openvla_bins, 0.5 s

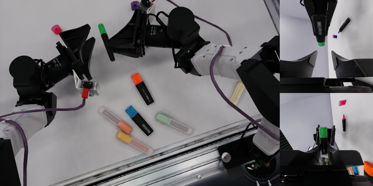R -75 -128 617, -99 -10 10, 6 30 95, 26. L -137 -152 638, 81 -56 16, 7 37 93, 56. Camera 734, 0 -14 -99

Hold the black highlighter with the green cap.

128 128 128 127 128 128 28 129 128 129 127 129 128 165
